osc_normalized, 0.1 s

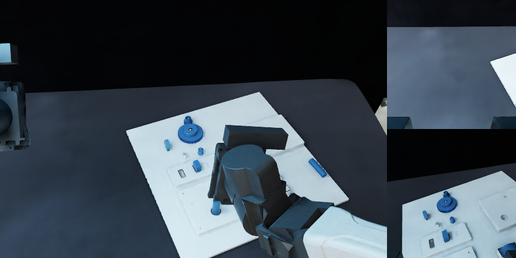R 310 -101 131, 92 8 -37, 1 -98 -18, 33. L 341 244 228, 74 -3 -67, -3 -100 0, 23. Camera -119 3 709, 69 -8 -72, -10 -99 1

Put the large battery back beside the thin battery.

[0.016, -0.026, 0.001, 0.041, 0.070, -0.076, 0.00, 0.000, 0.000, 0.000, 0.000, 0.000, 0.000, 0.38]
